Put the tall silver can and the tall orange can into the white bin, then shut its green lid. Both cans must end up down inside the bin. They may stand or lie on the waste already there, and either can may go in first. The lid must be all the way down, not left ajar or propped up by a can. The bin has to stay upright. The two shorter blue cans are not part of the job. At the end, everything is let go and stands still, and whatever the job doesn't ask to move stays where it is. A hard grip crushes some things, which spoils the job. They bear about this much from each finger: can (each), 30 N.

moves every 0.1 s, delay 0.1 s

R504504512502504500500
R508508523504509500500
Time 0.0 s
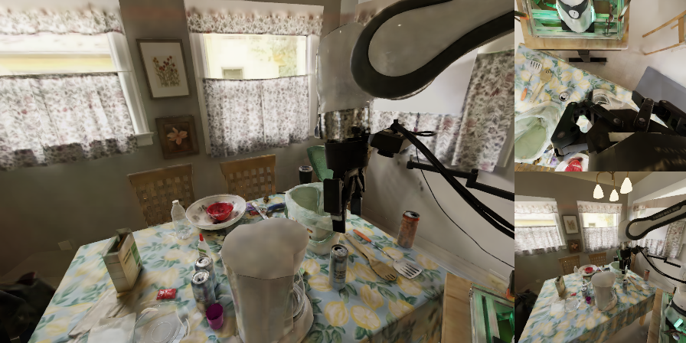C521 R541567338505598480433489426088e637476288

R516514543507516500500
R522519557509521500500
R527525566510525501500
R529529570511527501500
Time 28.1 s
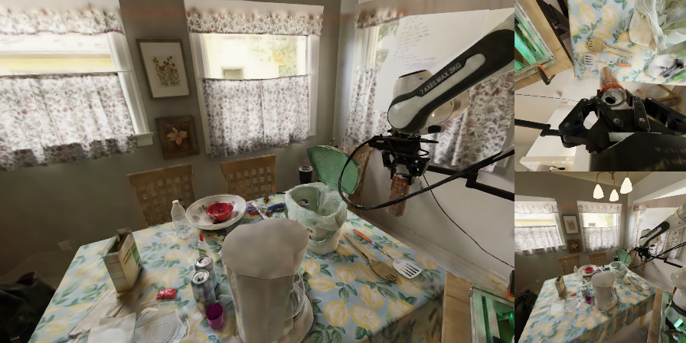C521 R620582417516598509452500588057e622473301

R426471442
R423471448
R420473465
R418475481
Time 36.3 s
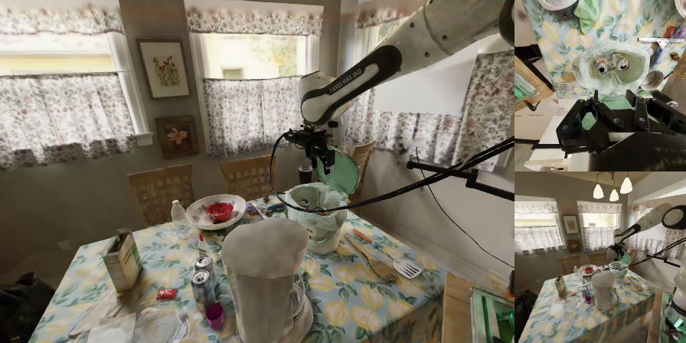C521 R557575440517598510458498591067e607481333

R505421518493497508500
R527442532492496509500
R545460544492496510500
R558486552491496510500
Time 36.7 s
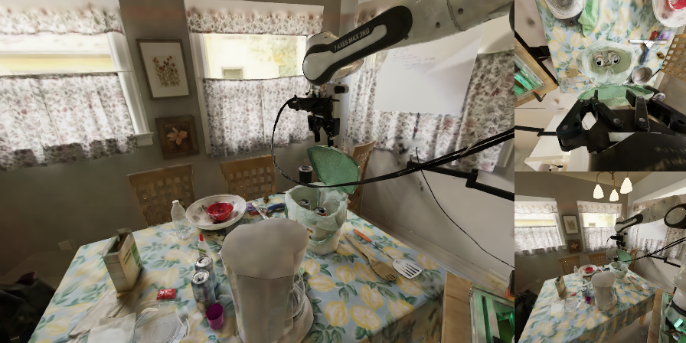C521 R562550445512599508458498591067e609481333

R561504557491496510500
R547531550492496509500
R533552541493496508500
R511558527495496507500
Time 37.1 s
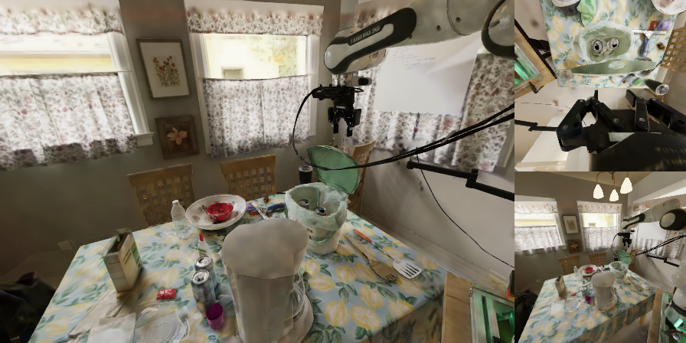C521 R584550458505600503457500591067e612484340

R497555518497496505500
R490536509498496504500
R490519504499496504500
R491507502500497504500
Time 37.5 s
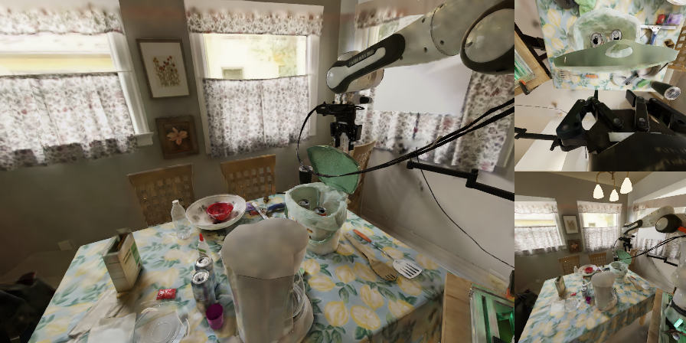C521 R587565463504600500457502590067e613487347

R492502502500497504500
R492502501499497504500
R493502500499497503500
R494502501499498503500
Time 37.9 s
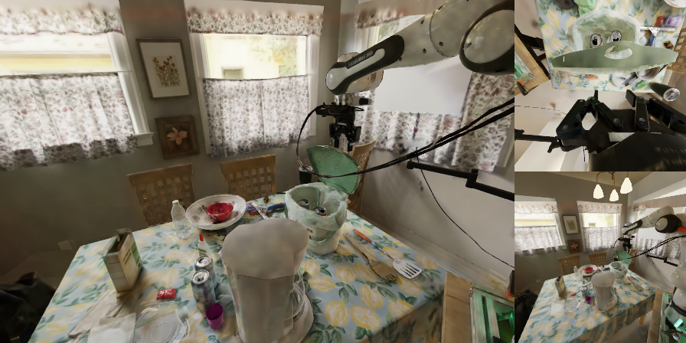C521 R586565464502600500456501590067e613488347

R496502501
R498502502
R500502502
R501502502
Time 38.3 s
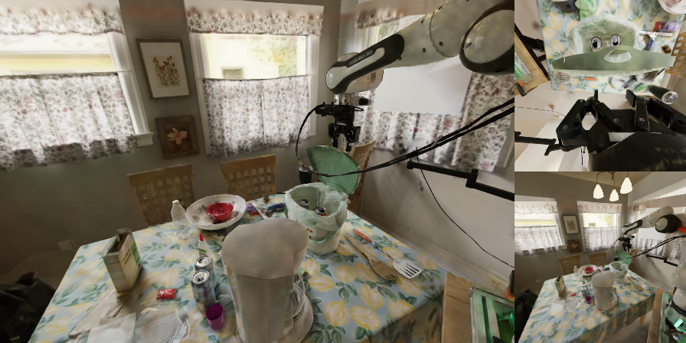C521 R585565463500600499454500589067e613488347

R501502503
R501502503
R500501503
R500499502
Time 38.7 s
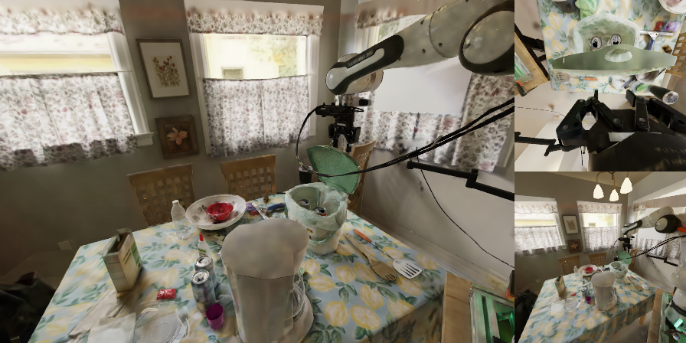C521 R585566463500600499454501589067e613488347

R499499502
R499498501
hold
hold
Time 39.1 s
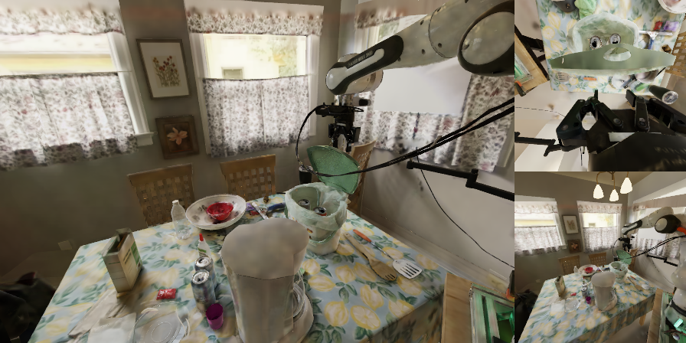C521 R585566464500600500454500589067e613488348

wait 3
R491501494
R482501490
R470502483
R461504477
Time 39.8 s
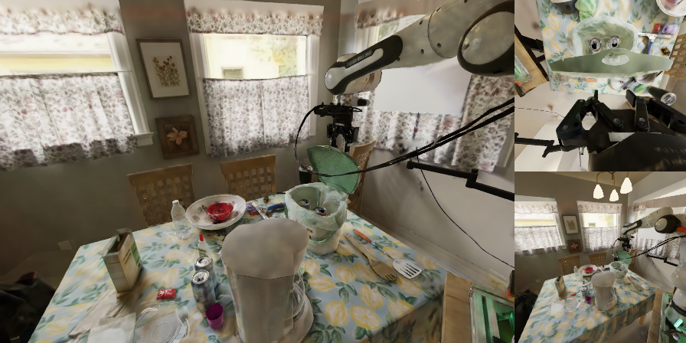C521 R582566464499600499453500588067e612488348

R453510470
R448514466
R448523464501502498500
R451529463502502498500
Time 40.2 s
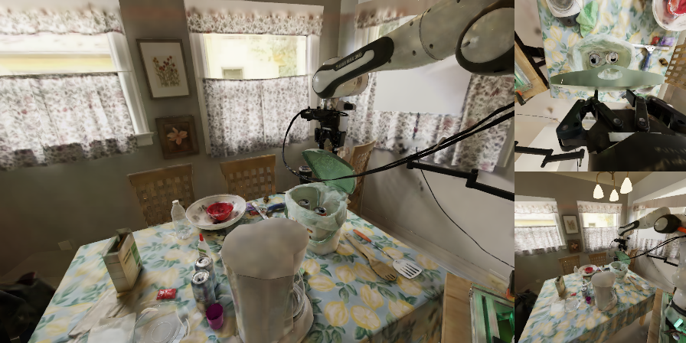C521 R566569457498600498452501588067e609488347

R457538465502503498500
R463544467502503497500
R471551472502503497500
R476556476503502497500
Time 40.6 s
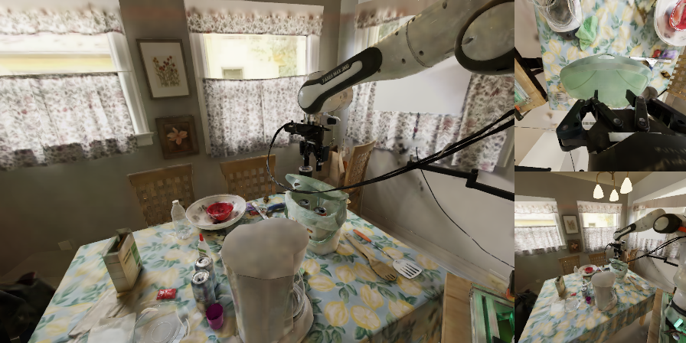C521 R550581448498600497453501588067e605488345

R482559482503502497500
R487560486502502497500
R494554491502502497500
R498547495502501497500
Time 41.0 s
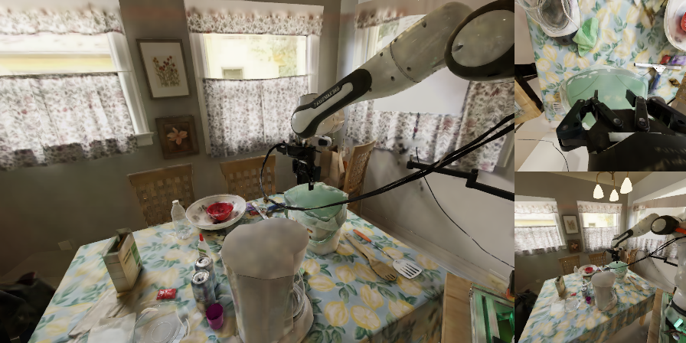C521 R542598443498600497453501588067e601490347

R501536497503501497500
R502527498503501498500
R503515498503501498500
R504507498503501497500
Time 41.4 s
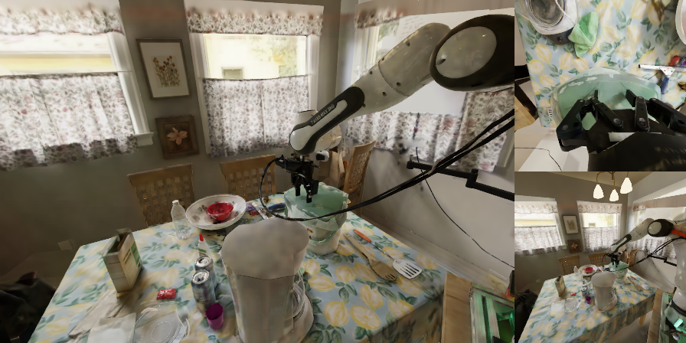C521 R541610442498600497453501588067e600494351

R504501498503501497500
R504501497503501497500
R504501497503501497500
R505501497502501497500
R505501497502501498500
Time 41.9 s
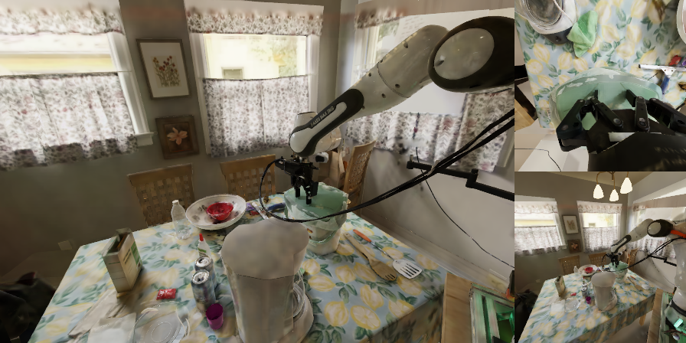C521 R541611443499600498453501588067e599494351

R505501497
R505501497
R505501497
R505501497
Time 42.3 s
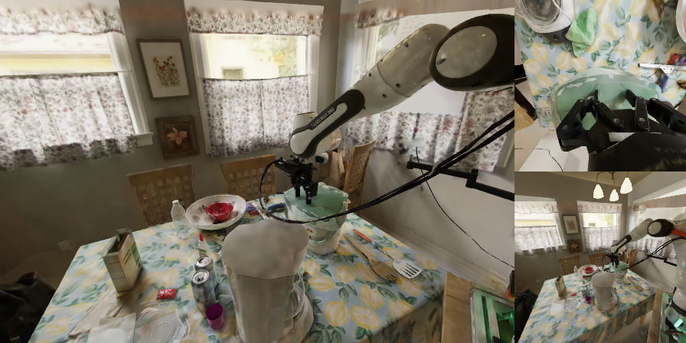C521 R541611442500600500454500589067e599494351

R504501498
R503501499
R502501500
hold
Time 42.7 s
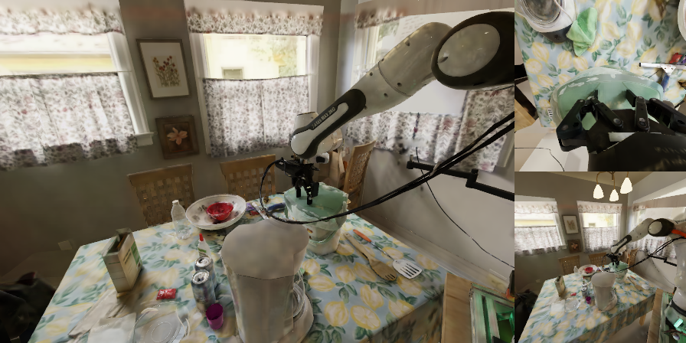C521 R542610442500600500454500589067e599493350

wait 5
R501490500
R501479500
R501461500
R498444501
R494432501
R491428500
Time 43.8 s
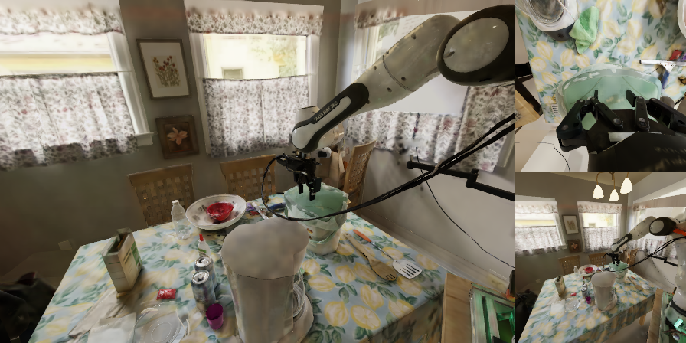C521 R544604442502600499455501589067e600491348

R490437499
R489447498499498503500
R487465497499498503500
R486478497499498503500
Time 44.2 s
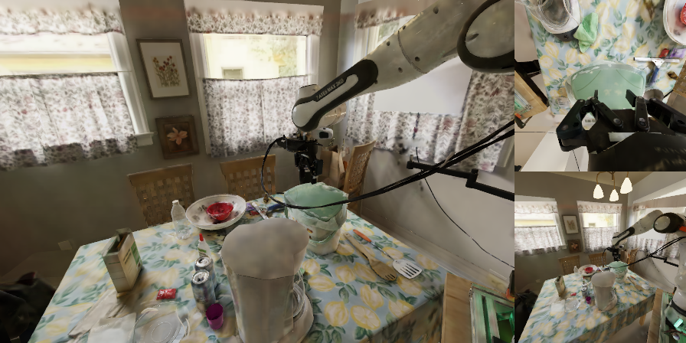C521 R545588442503600501455501590067e602487343

R485487497498498503500
R485490497498498504500
R485490498499498504500
R485490499499498504500
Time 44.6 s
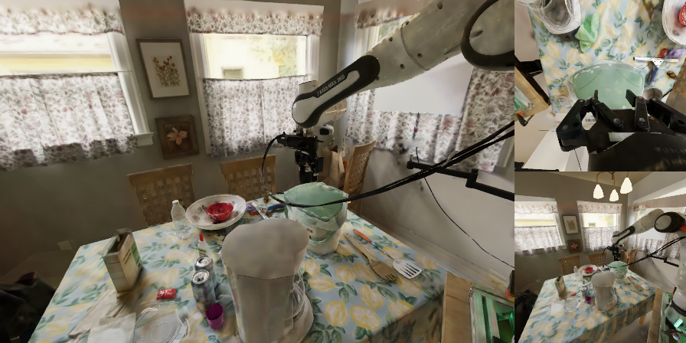C521 R545586442503600501455501589067e603486342

R487491499499499503500
R491493500
R495496500
R498500501
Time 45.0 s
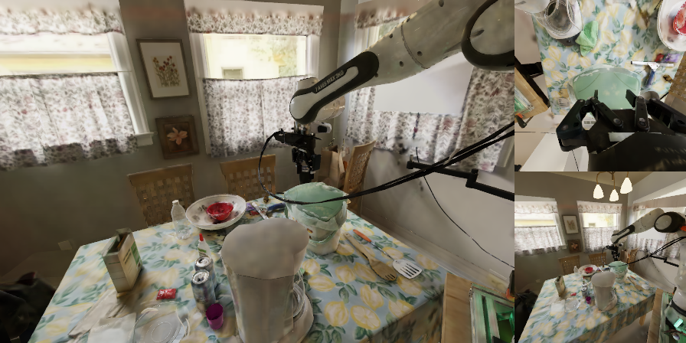C521 R542583442501600500454500589067e602486342

R500502501
R501503501
R500503501
R500502501
hold
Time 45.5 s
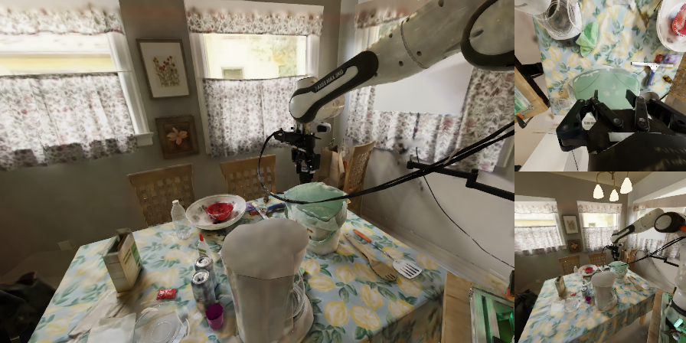C521 R542583441500600500454501589067e602487342

hold
hold
hold
hold
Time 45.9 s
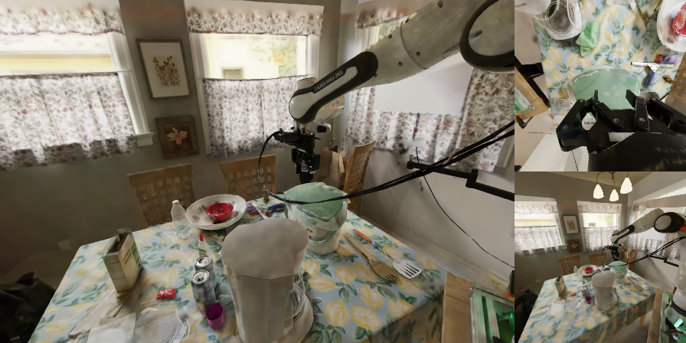C521 R542583442500600499454501589067e602487342

hold
hold
hold
hold
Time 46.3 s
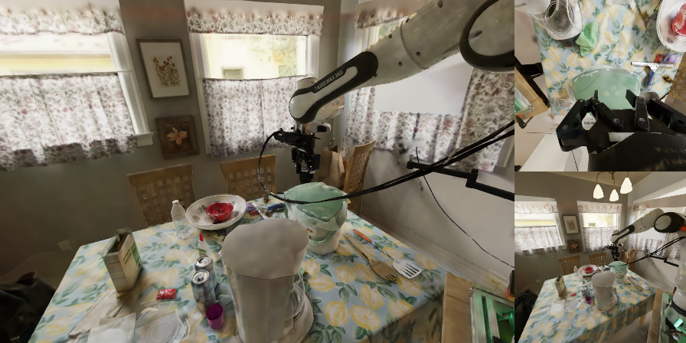C521 R542583442500600500454501589067e602487342

hold
hold
hold
hold
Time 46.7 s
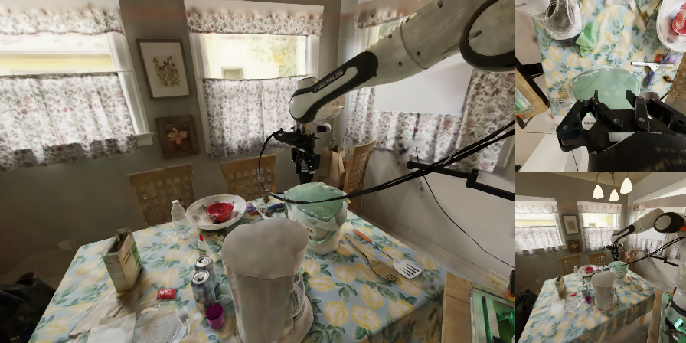C521 R542583442500600500454501589067e602487342

done
